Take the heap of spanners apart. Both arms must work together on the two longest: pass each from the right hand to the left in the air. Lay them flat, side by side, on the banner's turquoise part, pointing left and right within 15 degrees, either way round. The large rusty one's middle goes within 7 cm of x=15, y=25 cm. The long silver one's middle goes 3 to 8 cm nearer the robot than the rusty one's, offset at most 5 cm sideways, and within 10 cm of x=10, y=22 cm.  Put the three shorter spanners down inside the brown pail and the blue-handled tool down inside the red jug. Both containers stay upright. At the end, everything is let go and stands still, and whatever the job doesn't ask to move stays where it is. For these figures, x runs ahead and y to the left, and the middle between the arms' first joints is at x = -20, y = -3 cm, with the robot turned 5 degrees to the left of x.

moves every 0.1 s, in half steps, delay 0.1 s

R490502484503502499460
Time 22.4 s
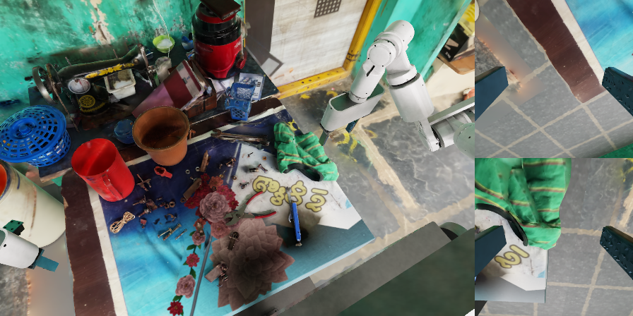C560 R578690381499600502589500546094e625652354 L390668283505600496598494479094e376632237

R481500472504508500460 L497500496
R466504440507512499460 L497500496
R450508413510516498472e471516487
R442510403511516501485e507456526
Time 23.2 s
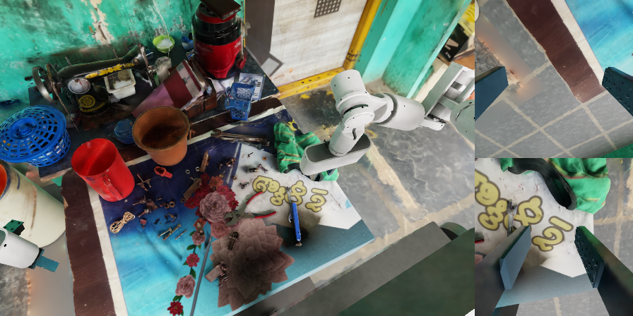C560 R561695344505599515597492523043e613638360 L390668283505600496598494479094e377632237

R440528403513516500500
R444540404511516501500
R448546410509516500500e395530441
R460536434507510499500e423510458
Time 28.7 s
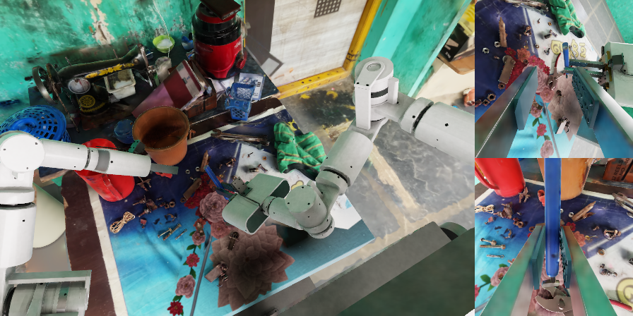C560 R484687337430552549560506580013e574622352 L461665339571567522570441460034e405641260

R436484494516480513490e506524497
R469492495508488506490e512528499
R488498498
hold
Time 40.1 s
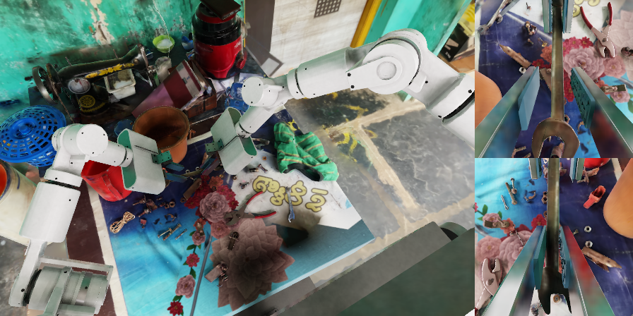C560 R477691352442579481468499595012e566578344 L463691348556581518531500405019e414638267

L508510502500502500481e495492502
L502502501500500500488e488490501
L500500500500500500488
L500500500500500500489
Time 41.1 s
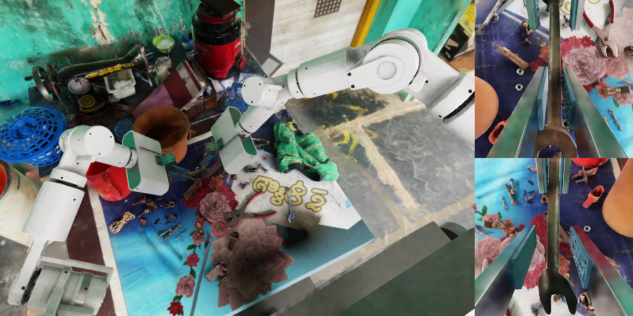C560 R478689353442579482469499595041e568576345 L464693348556581518530500405013e412640265

R538478531501506498500e537476519 L484504462
R556482549500510496500e549476527 L469508434500498500490
R568498573501514494500 L455514409500496500490
R575518590502518492500 L450516393500494500490
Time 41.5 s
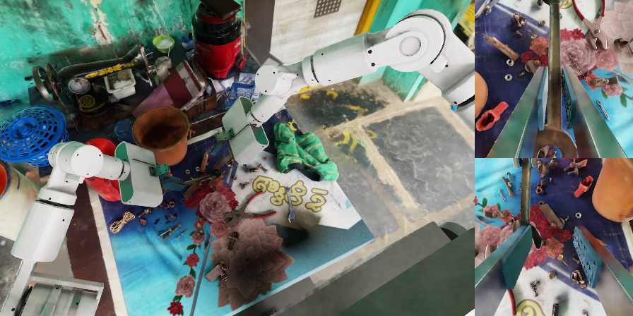C560 R490687365443581487477500597041e575573349 L457694333556581519532500405013e402648253

R577526594501520489500 L447520385e428550395
R578528592501520489500 L446518387499496502490e433536394
R575538590501520489500 L444518386499494502490
R572550587500520491500 L449516386500494500490
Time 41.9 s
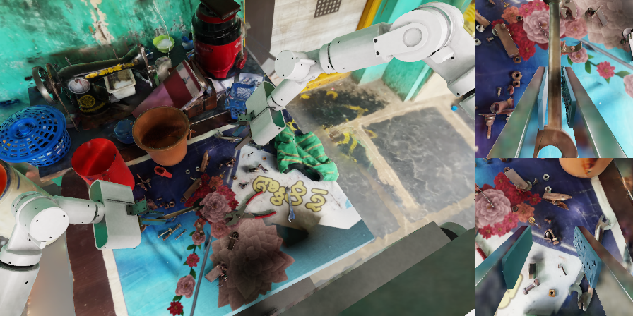C560 R504693383448585495490500600041e580576354 L447697311555581521535501406013e391656233

R562556575500518491500 L454532402
R556560565500516491500 L461550414498496499490
R539544543501510494500 L473572443498494499490
R524526524500506496500 L483590467e500518435
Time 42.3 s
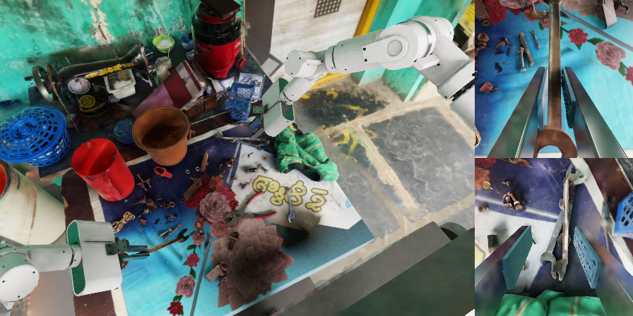C560 R517705397453588501502500600041e583583358 L438707294554581523539501408013e385661213

R511512510 L494576481500496500490e504514462
R502504501 L496554491
L500530496
Re511500506 L500510500
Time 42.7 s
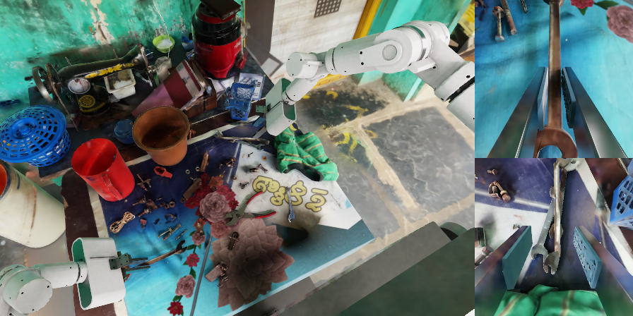C560 R517706398453588501503500600041e583585359 L437720291554581524541500409013e386664205

Re511500506
hold
hold
hold
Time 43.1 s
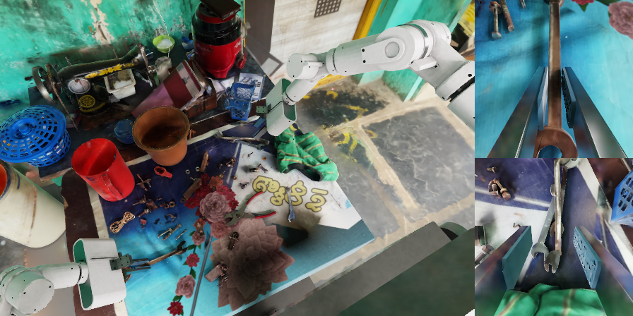C560 R517706398454589501503500600041e584585359 L437720291554581524541500409012e386664205

hold
hold
L502502501
L500504500
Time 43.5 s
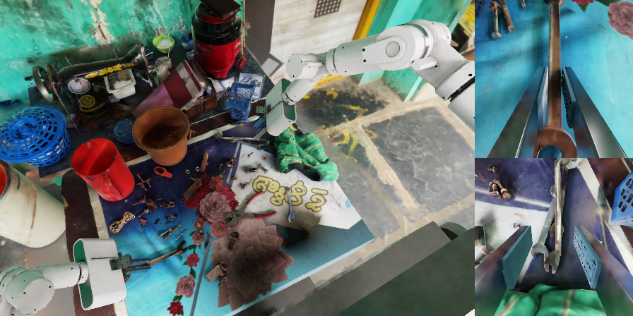C560 R517706398454589501503500600041e584585359 L437720291554581524541500409012e386664205

L500504500
L500506500
L500506500
L501504498
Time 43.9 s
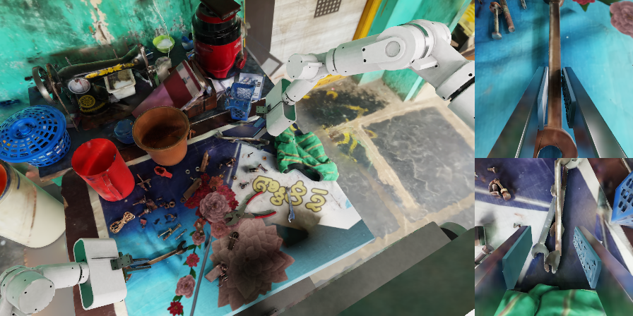C560 R517706398454589501503500600041e584585359 L437720291554581525541501409012e387664205

L500504500
L500506500
L500506500
L500506500e492492503
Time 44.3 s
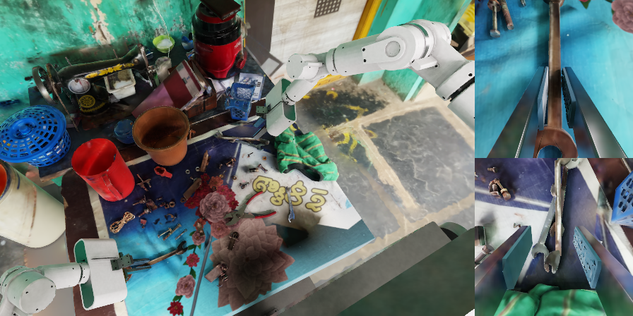C560 R517706398454589501503500600041e584585359 L437721291554581525541501409012e387664205

L500506500e492492503
L500504500
L500500500
hold
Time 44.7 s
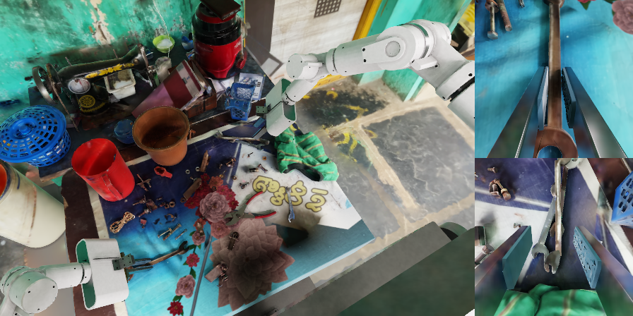C560 R517706398454589501503500600041e584586359 L438722292554580525540501409013e386664205

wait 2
R503512504500500500479
R503524506499500502479
R505542507499500502488
R504558509
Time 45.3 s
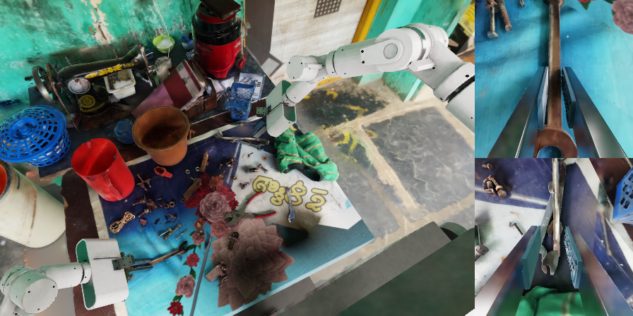C560 R518713400453588501503500600021e585591360 L438722292554580525540501409013e386664205

R503552504
R502540501
R500524500
R501514498
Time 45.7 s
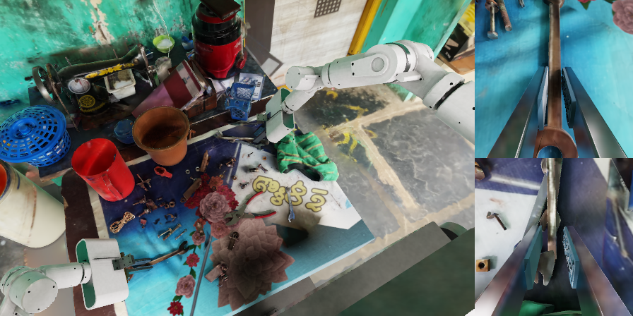C560 R518720400453588501504501600020e584598361 L438722292554580525540501409013e386664205

R500506500
hold
hold
hold
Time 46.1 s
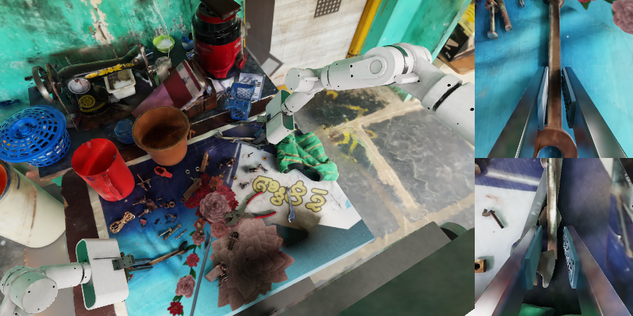C560 R518720400453588501504501600020e584599361 L438722292554580525540501409013e386664205

hold
R500500500502498501479 L500500500500500500519
R500500500502498501479 L500502500500500500519
R500500500500500500490 L502500501500500500512
R500502500500500500492
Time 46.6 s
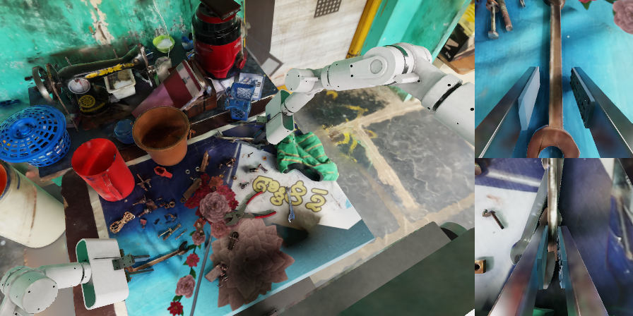C560 R518720400453588501503500600009e585599361 L438722292554580525541501409031e386664205

R500500500500500500492
R500500500500500500492
R500488500 L493490496
R500476500 L486478493
R491456486500494500492 L489452503502498496500
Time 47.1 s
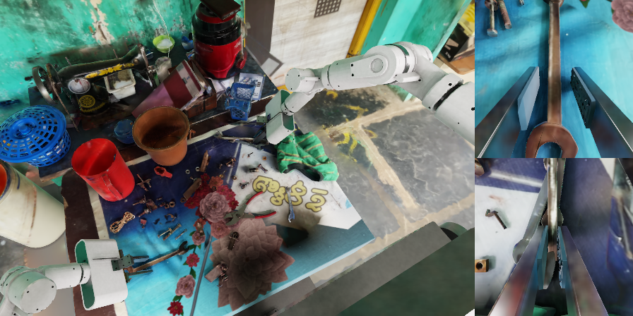C560 R518719399453588501502500600009e584596361 L437720291554581524540500409031e385663205

R482438473501488498492 L494430515503494495500
R466432449501478498492 L516418538506490492500
R452430428501470498492 L537412555508488488500
R443442414501468498492 L552420570509488487500
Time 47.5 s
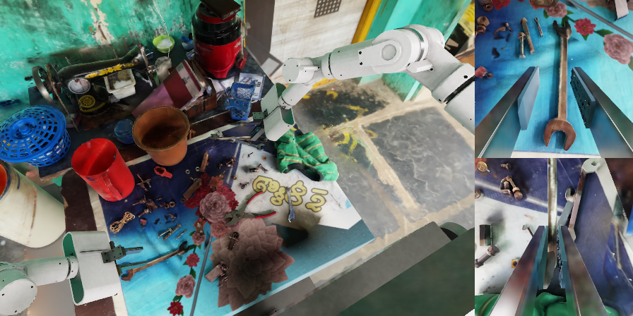C560 R512705389454589494487500599009e581586357 L440703298558575531547500412031e381658209

R440456406501466498492 L555432580510486489500
R437466400501464498492 L562448589510486489500e506486562
R433472398501464498492 L568460594509486487500
R434474396502466496492 L568464591509488487500
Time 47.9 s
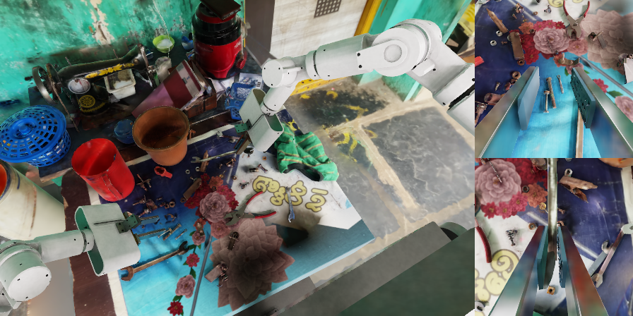C560 R496696365460590482458500591009e571579349 L455690319561566543557501418031e381653222

R436474397502466496492 L566468586508490488500
R446478413501470498492e472510476 L547478558506492492500
R456484428501476498492e481514485 L529484535505496496500
R474490459501484498492 L514494516
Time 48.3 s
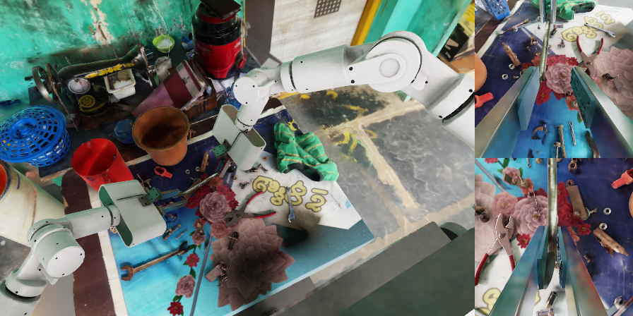C560 R486692349465591475441499581009e565579343 L464686330562561549561501421031e388656230

R489496483500494500492 L504498505
R497498494
hold
hold
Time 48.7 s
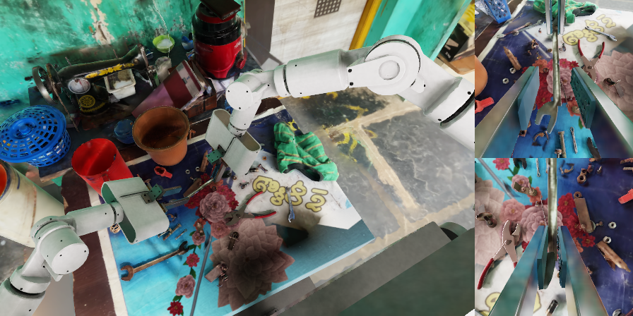C560 R485691346467591474439500579009e563580342 L465686331563561549561501421031e389657232

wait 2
L504506505
L512512508
L521520515498498499500
L528526519
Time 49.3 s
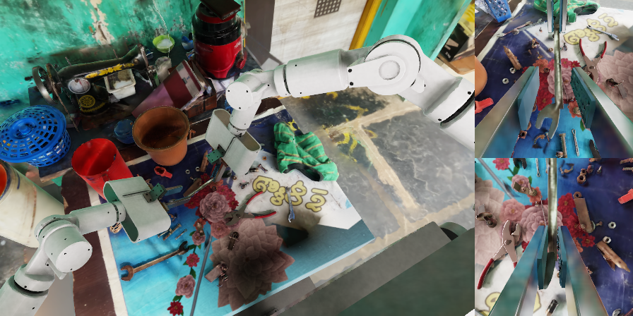C560 R485691346467591474439500579009e563580342 L467688333562561549562500421031e391657233

L524520515500500500470
L517514511500500500470
L508508506500500500481
L502500501500500500493
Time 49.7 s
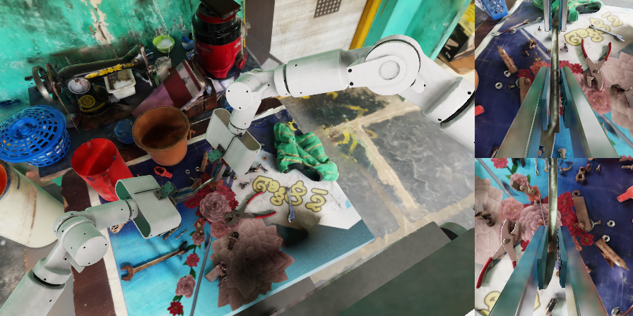C560 R485692347467591475439500579009e563580342 L470691335562561549562500421009e394659235

L500500500500500500493
L500500500500500500493
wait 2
R500500500500500500534
R500498500500500500534
R506486505500500500525 L497502496
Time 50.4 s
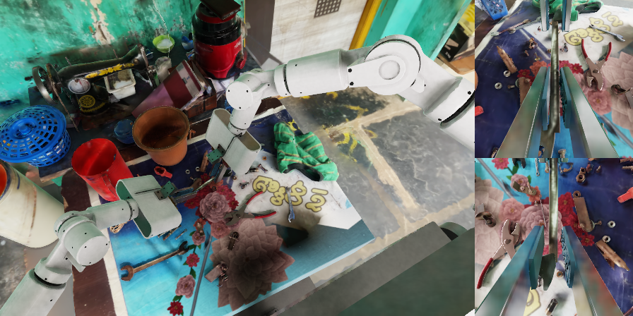C560 R485691346466591474439500579030e564579342 L470692335562561549562500421008e394659235

R511476513500502500512e523488516 L496502491
R528476537499514502500e545476530 L483508464500504500493
R542480558500526504500 L467516438500506500493
R553500579499542506500 L452522414500506500493e460506416
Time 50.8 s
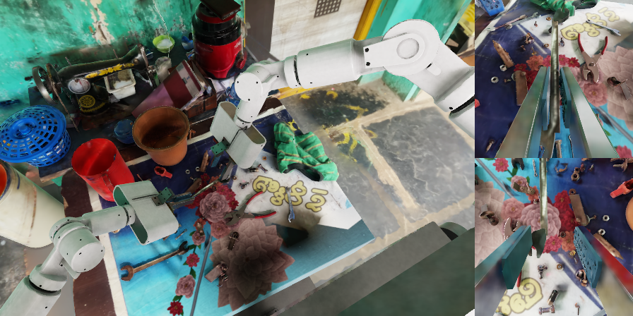C560 R490687352462590477447499585041e571575347 L467694328563562547560500420008e389659227

R560518597498552508500 L444526399500508500493e454498402
R566528604500556509500 L441530393498508499493
R565532601500558509500 L442528391498508499493
R563544596498558508500 L440532395497508501493
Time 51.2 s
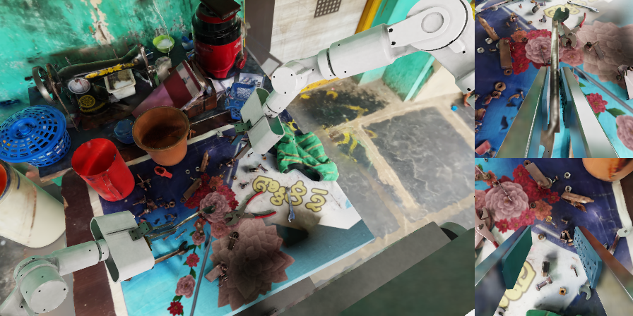C560 R503692374450587495487498599041e582572353 L456700305567561542553500415008e376650209

R559556591498558508500 L433538395496508503493e454416431
R551562576500552509500 L446546404498506499493
R544564563499546506500 L450558409496506498493
R529544540498528504500 L464562434496504498493
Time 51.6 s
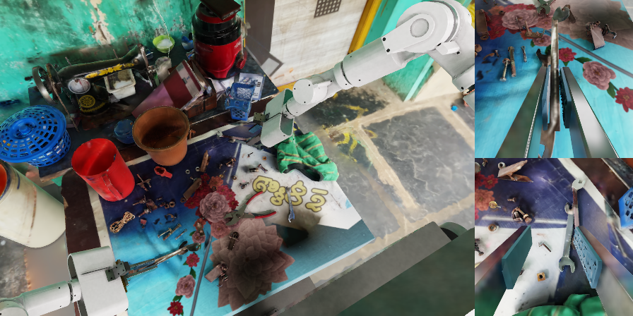C560 R515705391447584515528500596041e585576357 L443709284569561538547501412008e365634197

R517524520501514503500 L479564458496502498493e520544461
R506510510499506502500 L492552476e523548473
L500538491
L501520498
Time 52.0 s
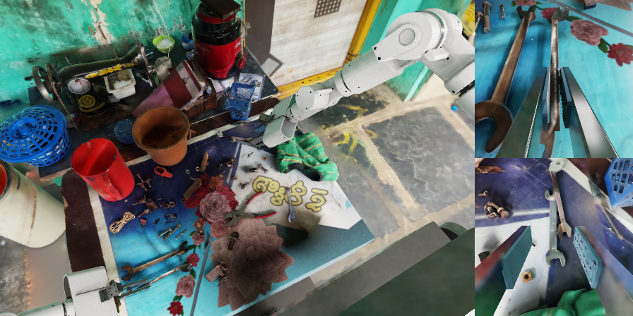C560 R517707394447583518534501594041e585580358 L440721278570562536546499411008e368639190

L501508498
hold
hold
hold
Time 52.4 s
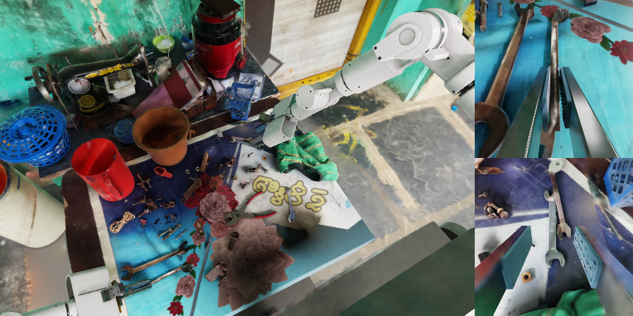C560 R517707394447583518534501594041e587581359 L440721278570562536546500411008e368640190

hold
R501510507503496504487
R503518513503492508487
R506536523504486513494
R509548534506480519500
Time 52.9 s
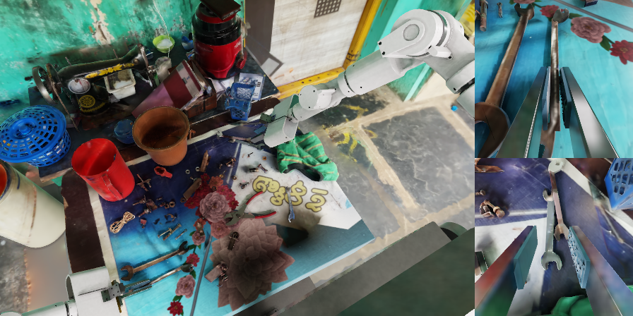C560 R516713398439578515524500597030e597592364 L440721278570562536546500411008e368640190

R513548527503484515500
R510544519502490510500
R503530506500496504500
R500518496
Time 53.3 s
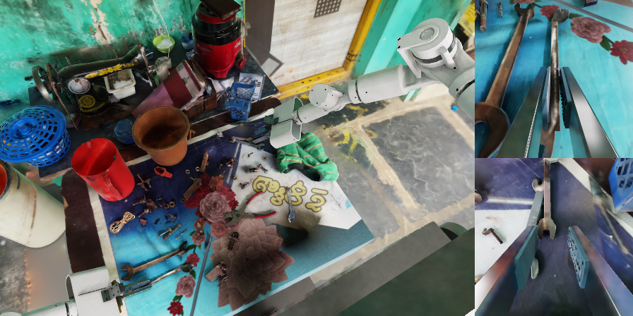C560 R519720401434574513518499598029e608606368 L440721278570562536546500411008e368640190

R496508491
R494504486
R485502490500500504500
R477500497501500507500
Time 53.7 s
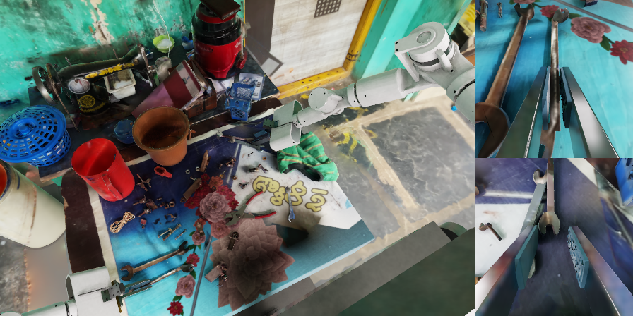C560 R516721399432573513518500598029e608608368 L440721278570562536546500411008e368640190

R470500502501500507500
R500500500500500500500
R500500500500500500500
R485496508
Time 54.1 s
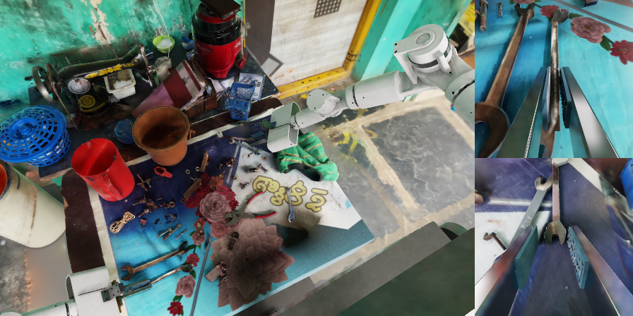C560 R514721400431571513518500598029e608610368 L440721278570562536546500411008e368640190

R493500501
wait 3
R497498501
R493496501
R486494502499500502487
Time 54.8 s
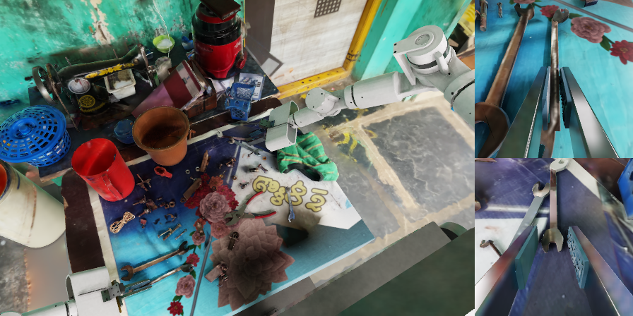C560 R513721400431571513518500598029e607611367 L440721278570562536546500411008e368640190

R478494502499498502487
R478498502501498503494
R481500502
R490504502
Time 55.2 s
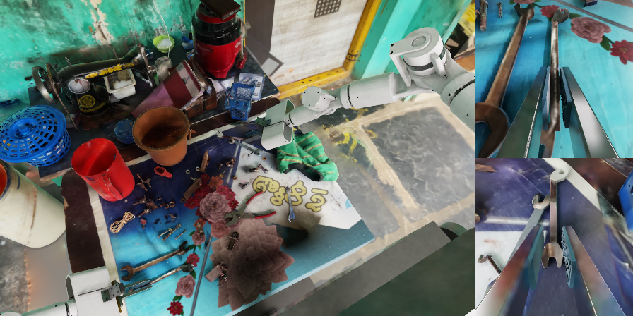C560 R509720401430570512517500598017e605612367 L440721278570562536546500411008e368640190

R494508499
R498508499
R500506500
hold
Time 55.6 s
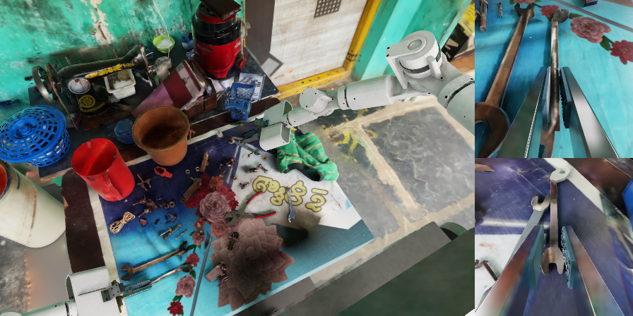C560 R508721401429570512517500598017e604613367 L440721278570562536546500411008e368640190

hold
hold
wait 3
R500500500500500500483 L502500501500500500518
R500500500500500500483 L500500500500500500518
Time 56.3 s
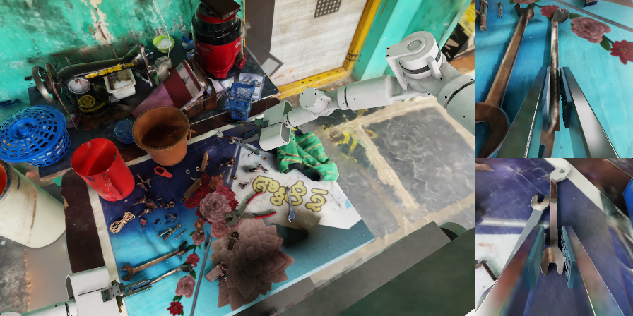C560 R508721400429570512517500598008e604614367 L440721278570562536546499411014e368640190

R500500500500500500493 L499498502500500500511
R500498500500500500493 L500500500
R500500500500500500493 L500500500
hold
R500488500 L491490495
R500476500 L482482491
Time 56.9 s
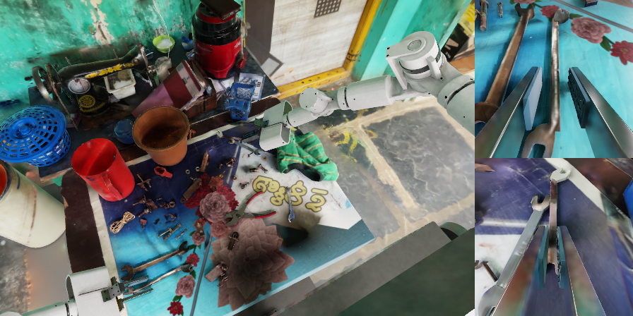C560 R508720400430570512516500599007e605612367 L439720278570562536547499412026e368639190

R494450490495498506493 L478462502494490495500
R487430477488498510493 L481442515487482491500
R478416459478498516493 L495426545477472484507
R468408441472498524493 L513416570471462478507
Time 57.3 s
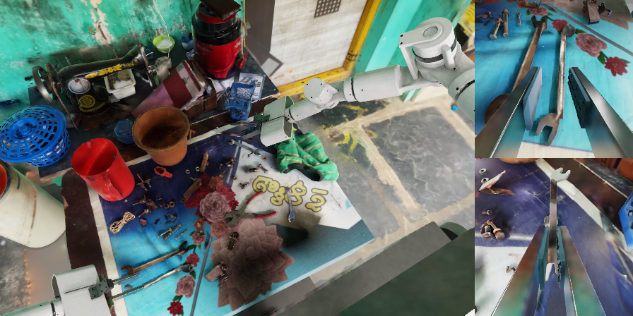C560 R505707395424565504515510598007e609607368 L436709282569561539559485420029e365632191

R463422424468498526493 L521410581468458479500
R456436412466496527493 L522412583468456479500
R449446404466496527493 L526420594471456478500
R449454399466498527493 L526432601471458478500
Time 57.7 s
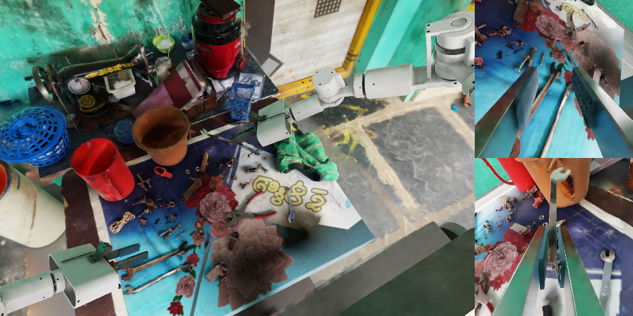C560 R495691376413547488508537592007e616611368 L441691301566559547575454453032e363624204

R454460406469498525493 L533450607470458480500
R460466416471498521493 L537464611468458479500
R474478446481498515493 L538466619469458477500e541544600
R485488472489498508493 L539468617469458477500e551546601
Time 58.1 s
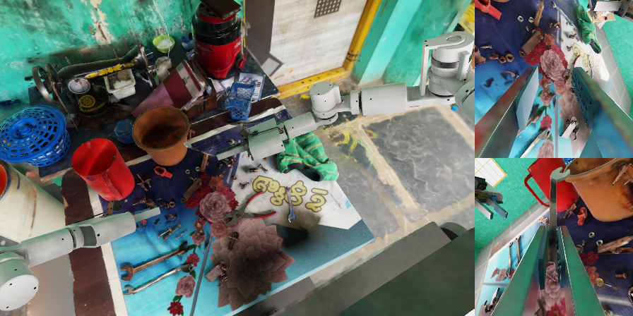C560 R486684358407529478498556583007e618621366 L450681327559561553572431500032e370629225

R493496487 L540470615467458476500
L540468615467458476500
L538468610471458478500e580524602
L539470603472462481500e592528597
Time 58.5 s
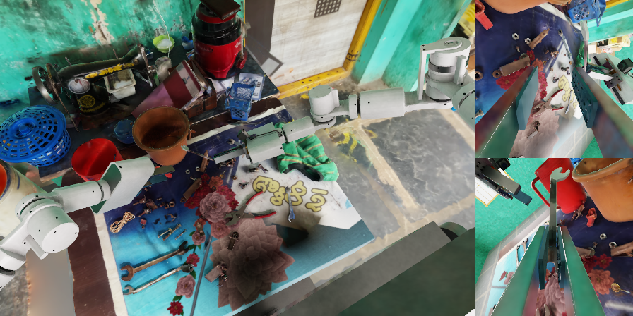C560 R486684357407528478498557582007e618623366 L456675349553564556555424535032e381633243

L529480574477474484500
L521484547486482488500
L510492523494492495500e530512520
L503496506e517518506
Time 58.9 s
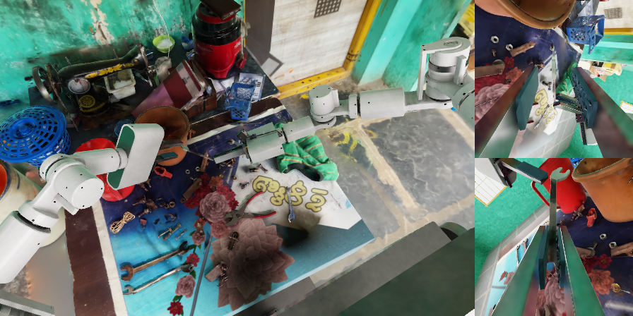C560 R486684357407528478498557582007e618623366 L461672361550566555542425552032e392635255

hold
hold
hold
L503508504500498500490
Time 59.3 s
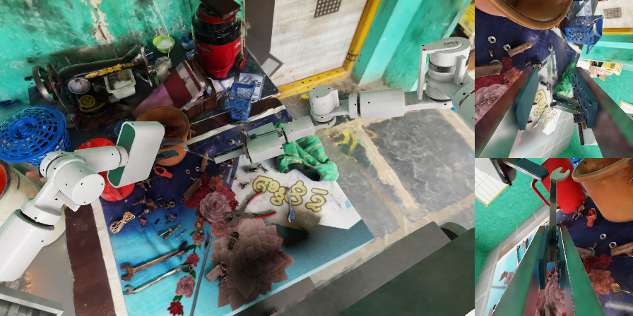C560 R486684357407528478498557582007e618623366 L461672361550566555542425552032e395637256

L507516508500498500490
L513528514499500502495
L519536519e544538511
L517530515500500500476e546542508
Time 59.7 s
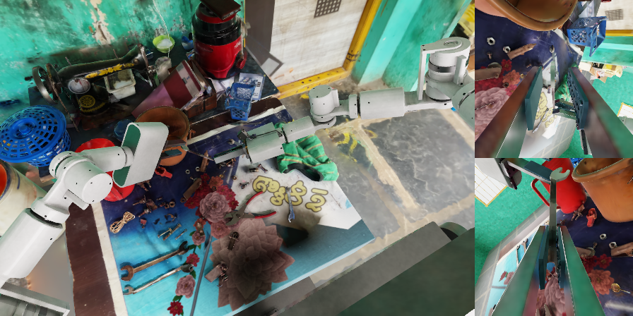C560 R486684357407528478498557582007e618623366 L464678364550567555542426552018e399640257

L515522510501500498477
L508510506500500500487
hold
hold
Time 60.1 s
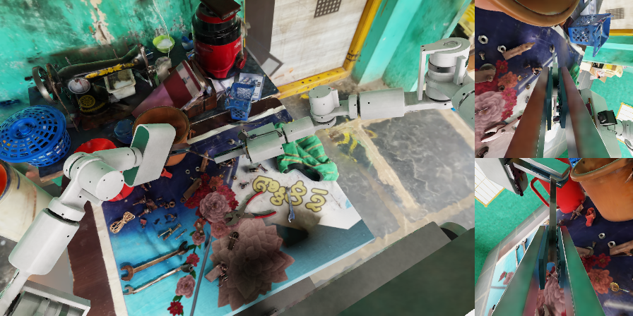C560 R486684358407528478498558582007e618624366 L465680365550567555541426553004e403644258

Le508510497
Le508510497
hold
hold
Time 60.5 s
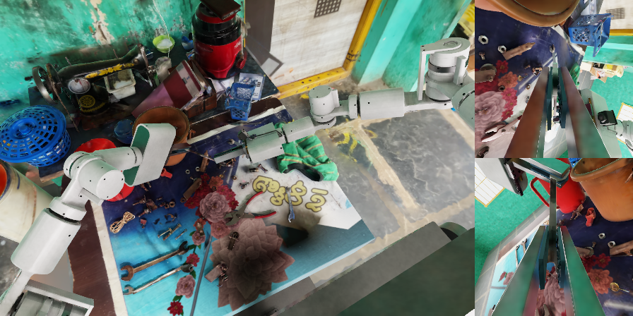C560 R486684358407528478498558582007e618624366 L465680365550567555541426553004e404644258

hold
R502500501500500500535
R502498501500500500535
R515496506501502498526 L496496503502500501497
R528494510501502498513 L495492506503502504497
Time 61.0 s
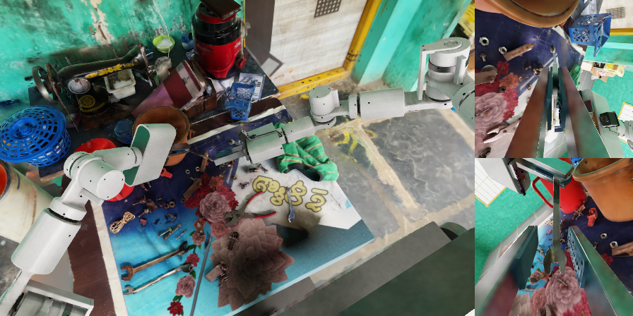C560 R487683357407528478498557582041e619621366 L465681366549567556542426552004e404642259

R542500528504504488500 L482470522506506519497
R549506545509506478500 L467446537510510532497
R541516564517510464500 L455424553515514546497e522426549
R536528575519514454500 L448410561517518554497e536418552
